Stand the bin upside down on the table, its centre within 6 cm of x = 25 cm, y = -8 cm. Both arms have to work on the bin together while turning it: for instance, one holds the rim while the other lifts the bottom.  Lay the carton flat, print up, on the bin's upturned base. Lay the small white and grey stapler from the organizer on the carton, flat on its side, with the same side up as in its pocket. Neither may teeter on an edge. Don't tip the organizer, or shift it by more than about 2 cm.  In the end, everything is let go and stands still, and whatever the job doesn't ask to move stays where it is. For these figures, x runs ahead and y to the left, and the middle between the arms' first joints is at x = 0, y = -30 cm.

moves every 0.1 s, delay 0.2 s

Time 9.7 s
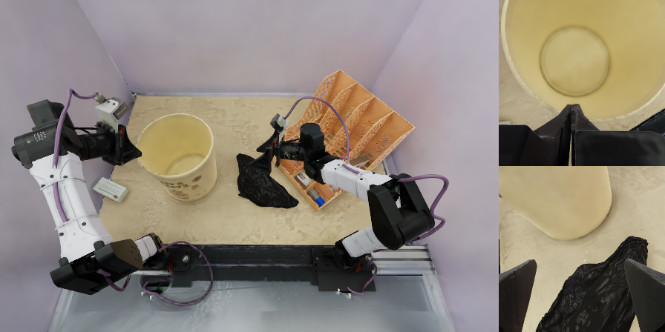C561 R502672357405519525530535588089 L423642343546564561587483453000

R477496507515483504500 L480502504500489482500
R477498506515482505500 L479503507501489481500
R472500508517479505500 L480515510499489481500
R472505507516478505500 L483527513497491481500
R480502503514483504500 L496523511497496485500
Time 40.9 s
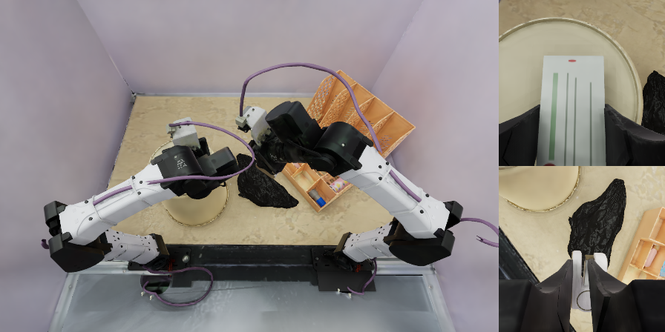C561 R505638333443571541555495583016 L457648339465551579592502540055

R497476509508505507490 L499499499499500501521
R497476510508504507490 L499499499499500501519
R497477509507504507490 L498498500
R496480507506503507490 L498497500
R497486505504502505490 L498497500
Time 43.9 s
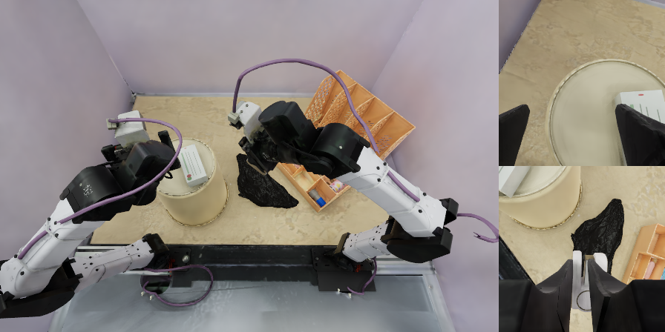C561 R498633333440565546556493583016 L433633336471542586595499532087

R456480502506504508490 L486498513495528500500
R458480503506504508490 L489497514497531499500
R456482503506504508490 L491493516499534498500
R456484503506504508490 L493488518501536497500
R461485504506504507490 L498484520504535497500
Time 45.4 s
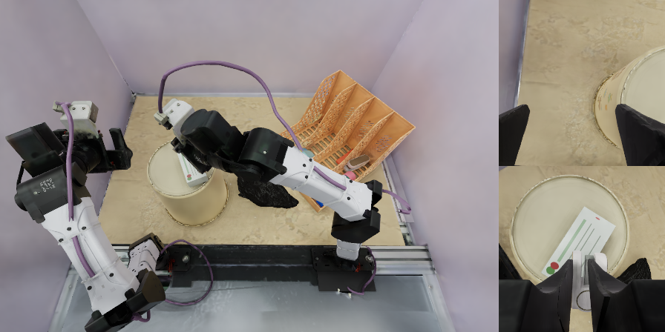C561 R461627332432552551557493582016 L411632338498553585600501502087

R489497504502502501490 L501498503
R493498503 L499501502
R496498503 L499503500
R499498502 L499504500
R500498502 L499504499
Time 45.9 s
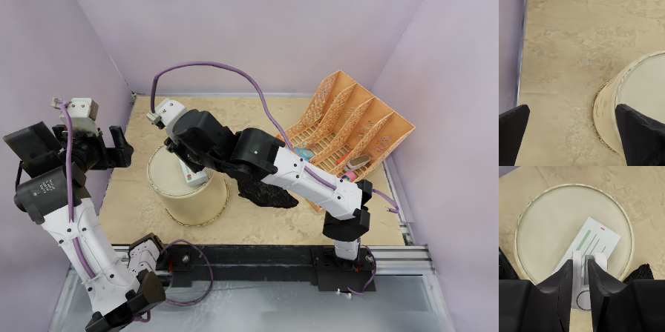C561 R458628333431551552557493582016 L412630340501550587600501499087

R500498502 L499504499
R500498502 L499504499
R500498501 L499504499
L499504499
L499504499
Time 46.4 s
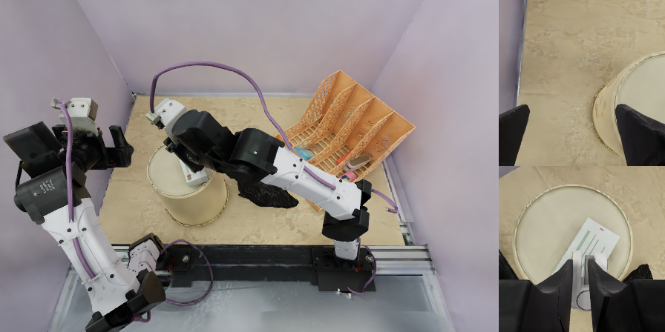C561 R457627333432551553558493581016 L412630340501550587600501499087

L499504499
L499504499
L499503499
L499502499
hold
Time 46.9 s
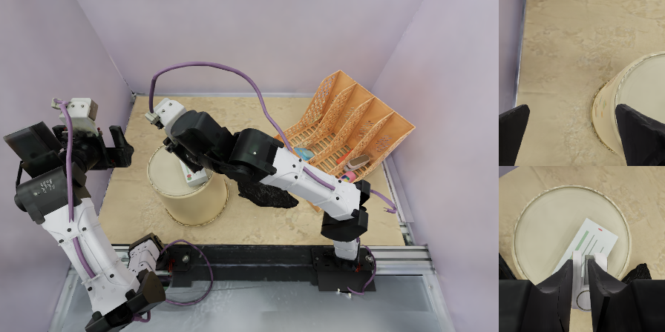C561 R458627333433551554558492581016 L412631340501550586600500499087

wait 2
R497504502
R495508503
R493513505
R490518507
R490520509
R489516509
R491512507
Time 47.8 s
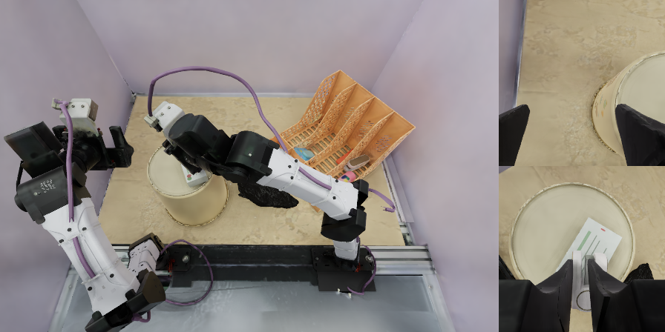C561 R456631334434552553558492581016 L411631340500550586600500500087

R494511506
R498514504499499501507
R501516503
R503516502
R504516502498499497500
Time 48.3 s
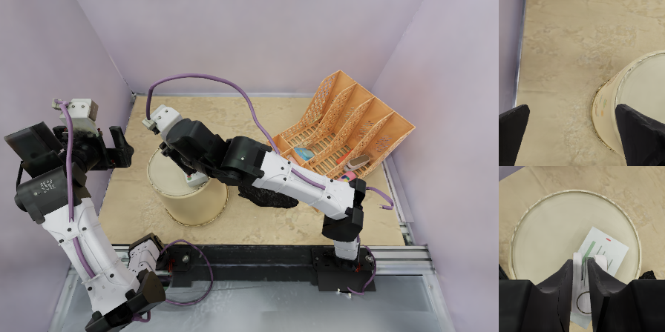C561 R453634335432548555559492580016 L411631339500551586600500500087

R505514500498499497508
R507511500498499496500
R506510499498499496514
R506508498498499497500
R505507498498499497500
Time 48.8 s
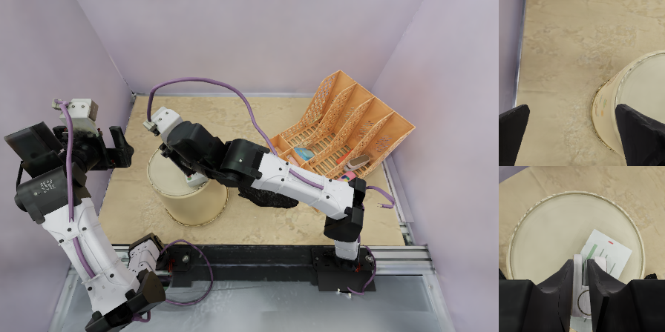C561 R452635336432548555559493580016 L411631339500551586600500500087

R504506498498499498492
R502502500500499500491
R500497501502499503493
R498491503504499506500
R497486504506498508500
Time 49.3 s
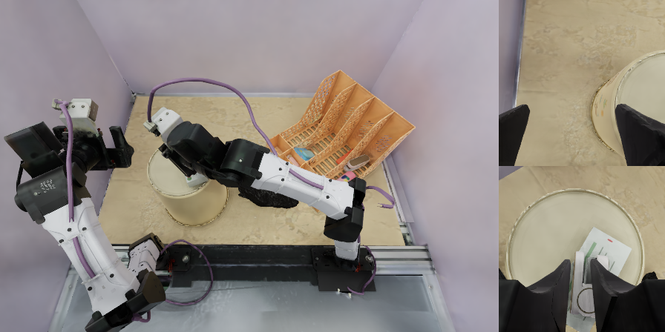C561 R452636336432549555559492580021 L411631339500551586600500500087

R498481504507498508500
R499477503507498509500
R501477502506498508500
R504480502505499506500
R506483502504499504500
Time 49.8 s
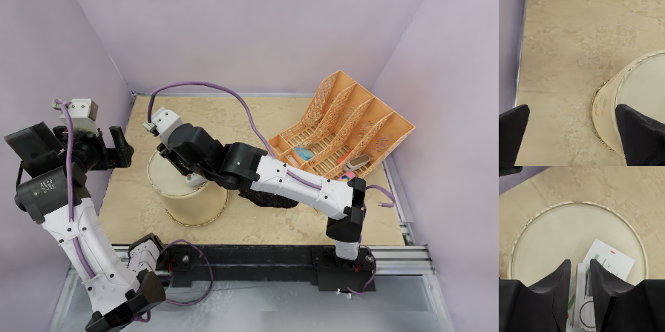C561 R449635337429542556560493580021 L411631339500551586600500500087

R507486501504499503500
R507488501503499502500
R508489501503499501500
R507488501503499501500
R504492500
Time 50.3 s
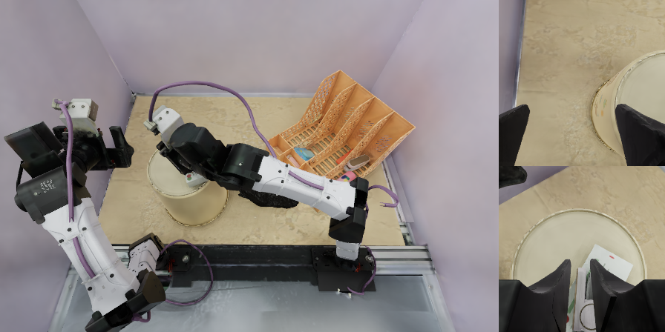C561 R449633337428539557560494580021 L411631339500551586600500500087

R502498500
R499504501
R499507501
R499505501
R498505501
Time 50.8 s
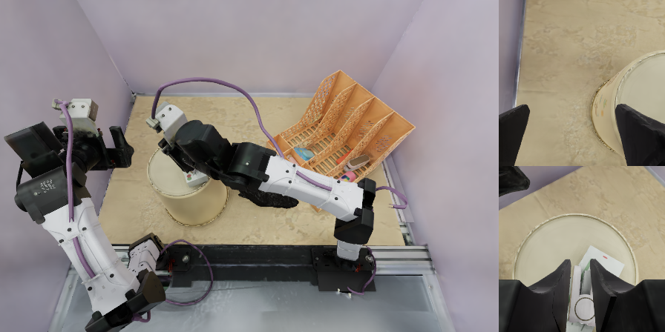C561 R451629337426536557559492580021 L411631339500551586600500500087

R498505501
R499505501
R498504500
R499504500
R498504500
R507499496
R516494492
R528490486
R540483480
R540475479
R543472479501501504500
R540479478500501503500
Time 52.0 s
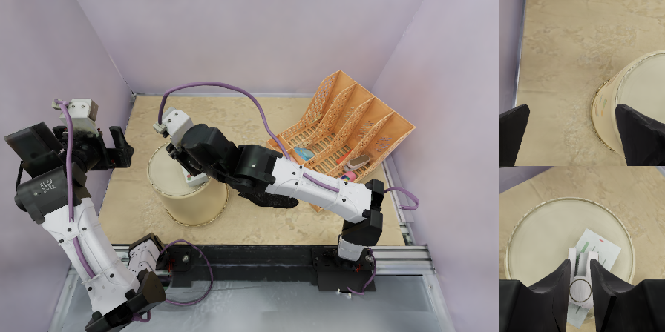C561 R459629334428539557559491581021 L411631339500551586600500500087

R538491478
R529494482
R525495485
R522496487
R521498488
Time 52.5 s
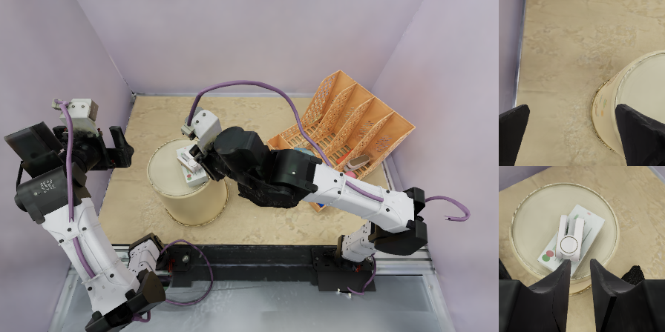C561 R470624329426537557558492581021 L411631339500551586600500500087

R520497488
R517495490
R515495490
R514496491
R515498491
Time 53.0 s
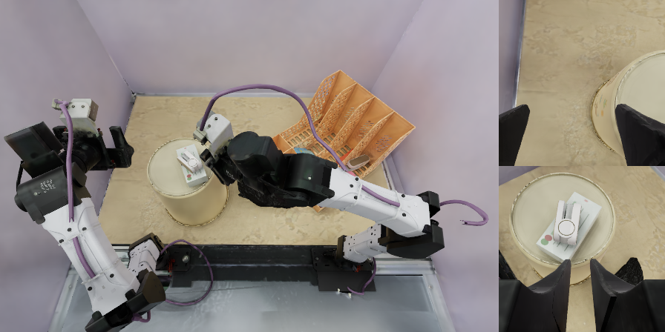C561 R476623326426537557558492581021 L411631339500551586600500500087

R515498492
R512498493
R509498494
R506498495
R505500495
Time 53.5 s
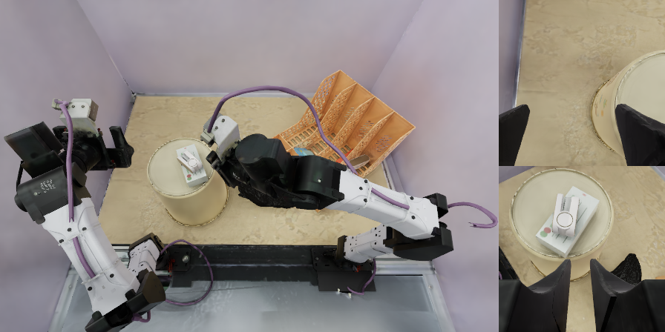C561 R478623324427537557558492581021 L411631339500551586600500500087

R505499495
R505499495
R505499496
R505498498
R503499500
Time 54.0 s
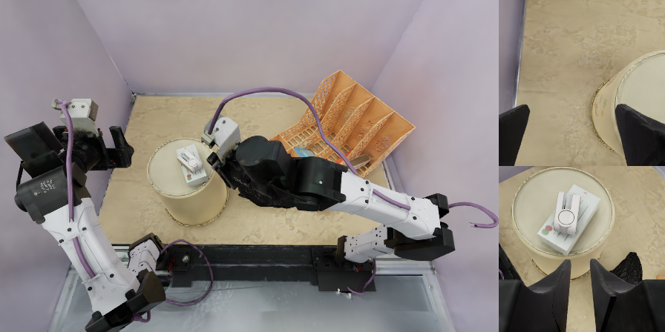C561 R479623323427537557559492580021 L411631339500551586600500500087

hold
hold
R499502500
hold
hold
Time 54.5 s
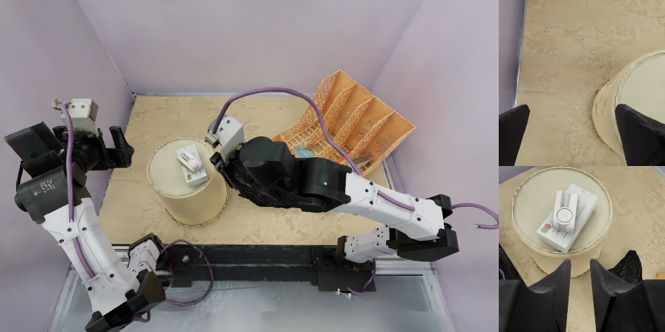C561 R480622323427537558560493580021 L411631339500551586600500500087

hold
hold
hold
hold
hold
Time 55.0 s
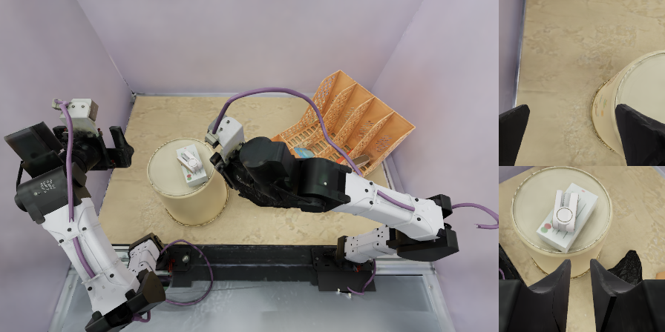C561 R480622323427537558560493580021 L411631339500551586600500500087

hold
hold
hold
hold
hold
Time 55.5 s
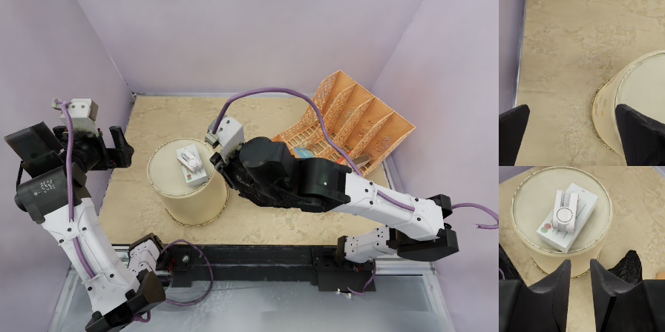C561 R480622323427537558560493580021 L411631339500551586600500500087

done
